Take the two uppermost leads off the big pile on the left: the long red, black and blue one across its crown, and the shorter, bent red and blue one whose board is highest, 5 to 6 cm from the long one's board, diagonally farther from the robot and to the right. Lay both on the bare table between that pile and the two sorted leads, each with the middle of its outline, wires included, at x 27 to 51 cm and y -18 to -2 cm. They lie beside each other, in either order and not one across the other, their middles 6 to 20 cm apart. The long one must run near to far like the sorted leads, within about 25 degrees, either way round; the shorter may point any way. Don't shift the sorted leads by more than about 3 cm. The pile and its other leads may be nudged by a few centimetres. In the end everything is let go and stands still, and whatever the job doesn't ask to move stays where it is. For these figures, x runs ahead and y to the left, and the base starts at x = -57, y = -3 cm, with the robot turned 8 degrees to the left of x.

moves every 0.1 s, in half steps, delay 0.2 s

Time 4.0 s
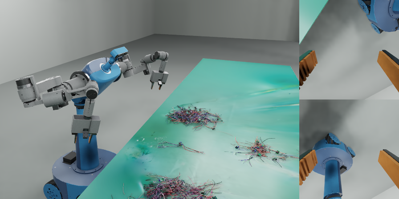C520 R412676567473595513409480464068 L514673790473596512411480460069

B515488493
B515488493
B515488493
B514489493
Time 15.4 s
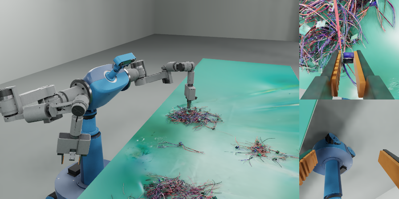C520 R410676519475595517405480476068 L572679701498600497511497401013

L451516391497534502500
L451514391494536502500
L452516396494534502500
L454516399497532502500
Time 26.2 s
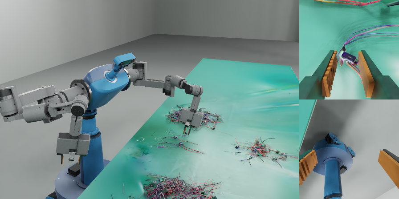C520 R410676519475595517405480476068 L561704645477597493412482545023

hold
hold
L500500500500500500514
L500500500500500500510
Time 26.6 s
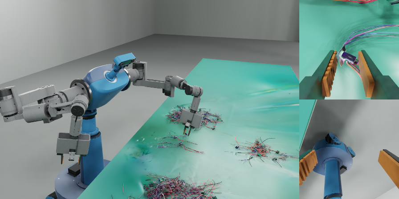C520 R410676519475595517405480476068 L561705645477597493412482545023

hold
hold
hold
hold
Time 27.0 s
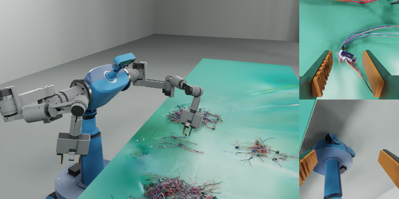C520 R410676519475595517405480476068 L561705645477597493412482545033

L503490501
L506482501
L506466501
L506450501
L500430507501500497500
L495416515502498496500
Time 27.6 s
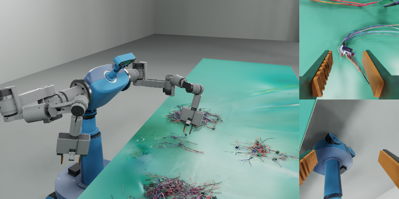C520 R410676519475595517405480476068 L562700646477597493412482545033

L488424541504494488514
L481432563505490482514
L481450570507490481515
L484468566507490481512
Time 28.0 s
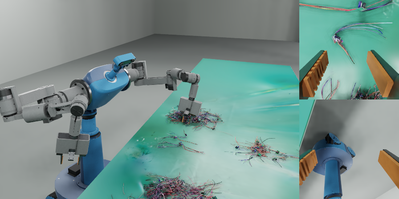C520 R409676519475595517405480477068 L560684650483598494410487542045

L488478554505492485510
L488482544504494488507
L493488529503496491500
L495494518503498493500
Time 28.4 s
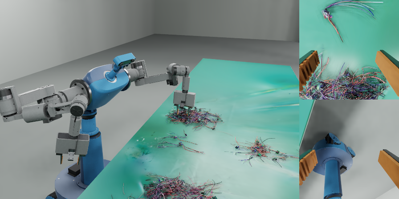C520 R409676519475595517405480477068 L556677663496600498406497535064

L497498509
hold
hold
hold
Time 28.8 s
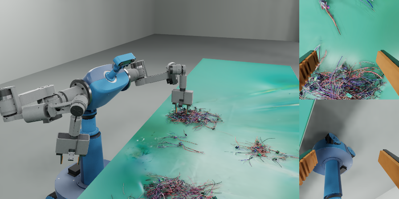C520 R409676519475595517405480477068 L555676667500600500406500534065

hold
hold
hold
hold
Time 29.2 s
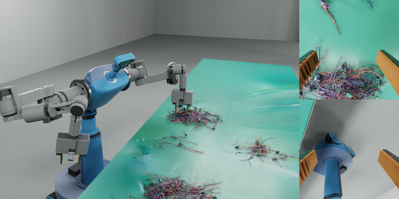C520 R409676519475595517405480477068 L555676667500600500406500534065

hold
hold
hold
hold
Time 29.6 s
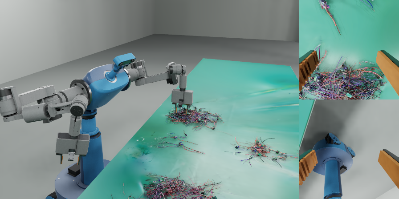C520 R409676519475595517405480477068 L555676667500600500406500534065

hold
hold
hold
hold
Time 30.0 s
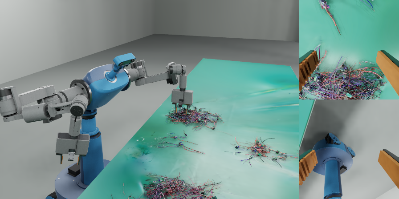C520 R409676519475595517405480477068 L555676667500600500406500534065

done
